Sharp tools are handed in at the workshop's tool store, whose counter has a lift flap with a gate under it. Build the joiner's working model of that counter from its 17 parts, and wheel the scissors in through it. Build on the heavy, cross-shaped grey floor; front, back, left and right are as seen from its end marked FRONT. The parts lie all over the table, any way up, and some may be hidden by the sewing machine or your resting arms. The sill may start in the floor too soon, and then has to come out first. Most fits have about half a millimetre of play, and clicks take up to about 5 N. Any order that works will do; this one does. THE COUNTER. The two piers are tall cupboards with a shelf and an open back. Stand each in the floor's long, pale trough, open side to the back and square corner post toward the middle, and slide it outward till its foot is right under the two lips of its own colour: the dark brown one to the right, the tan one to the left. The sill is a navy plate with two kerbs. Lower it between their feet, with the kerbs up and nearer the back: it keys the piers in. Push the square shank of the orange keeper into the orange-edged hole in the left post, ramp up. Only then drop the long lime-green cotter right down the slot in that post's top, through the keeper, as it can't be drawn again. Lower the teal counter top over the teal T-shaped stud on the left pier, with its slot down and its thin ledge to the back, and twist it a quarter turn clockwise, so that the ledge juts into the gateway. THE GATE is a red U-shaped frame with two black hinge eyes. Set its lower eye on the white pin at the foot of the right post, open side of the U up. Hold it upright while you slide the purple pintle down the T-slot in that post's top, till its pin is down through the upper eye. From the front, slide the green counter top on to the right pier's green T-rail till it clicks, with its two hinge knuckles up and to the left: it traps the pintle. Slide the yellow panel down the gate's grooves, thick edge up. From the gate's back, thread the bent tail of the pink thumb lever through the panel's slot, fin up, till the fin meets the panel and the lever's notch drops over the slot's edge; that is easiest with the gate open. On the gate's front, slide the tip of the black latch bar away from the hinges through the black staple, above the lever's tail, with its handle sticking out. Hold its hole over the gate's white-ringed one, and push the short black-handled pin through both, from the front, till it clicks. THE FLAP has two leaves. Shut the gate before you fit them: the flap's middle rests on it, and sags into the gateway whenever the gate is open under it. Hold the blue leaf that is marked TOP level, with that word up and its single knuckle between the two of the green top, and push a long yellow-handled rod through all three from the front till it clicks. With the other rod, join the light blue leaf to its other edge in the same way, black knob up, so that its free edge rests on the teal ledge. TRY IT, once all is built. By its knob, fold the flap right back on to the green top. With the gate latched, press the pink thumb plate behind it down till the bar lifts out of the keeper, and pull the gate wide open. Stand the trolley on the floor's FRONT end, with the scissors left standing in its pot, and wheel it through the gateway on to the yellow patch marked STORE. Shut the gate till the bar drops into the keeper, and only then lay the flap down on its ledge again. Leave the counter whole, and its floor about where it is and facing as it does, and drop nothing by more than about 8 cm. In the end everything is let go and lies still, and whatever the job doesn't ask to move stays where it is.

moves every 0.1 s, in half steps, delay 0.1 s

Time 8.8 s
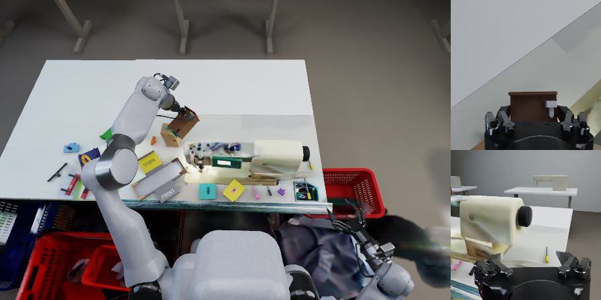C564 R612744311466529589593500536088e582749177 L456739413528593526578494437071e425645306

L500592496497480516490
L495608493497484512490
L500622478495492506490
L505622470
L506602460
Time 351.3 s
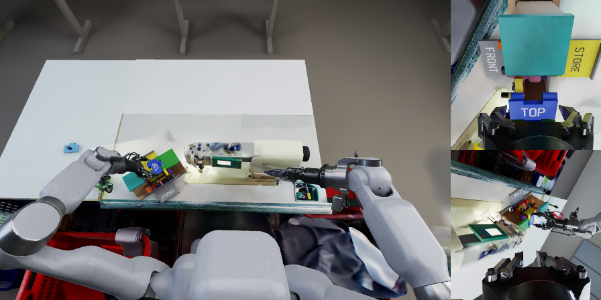C564 R534691323418550528442429459021e609632217 L418757354542586530443500582086e391633263

R532564529503510488500e505500516
R545594538504512482500e506500527
R561622542502514478500e509500537
R572640543502518474500e512502543
R583654536503518470500e512504545
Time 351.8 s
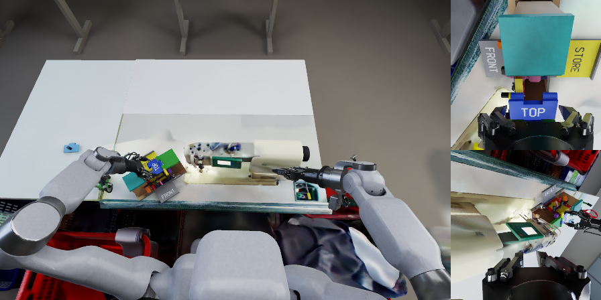C564 R546713333431561539428441464021e611632223 L418757354542586530443500582086e391633263

R588660526505518468500e514506549
R593662516505518468500e515510554
R592656500505518468500e515512554
R591646490505518468500e515516554
R584632477506518472500e515518554
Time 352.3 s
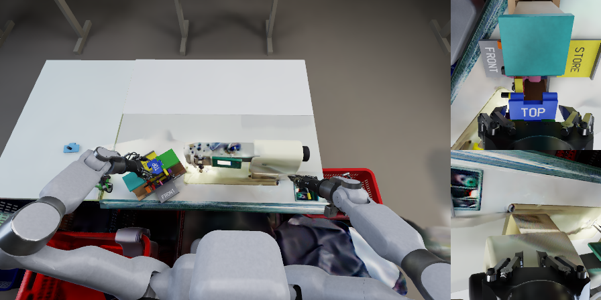C564 R571752340460574554408469475021e614635236 L418757354542586530443500582086e391633263

R577616469506516474500e513520551
R568600458506516478500e514522547
R558582455506516482500e512522543
R551570448505514484500e513524539
R540554451505512486500e511522533
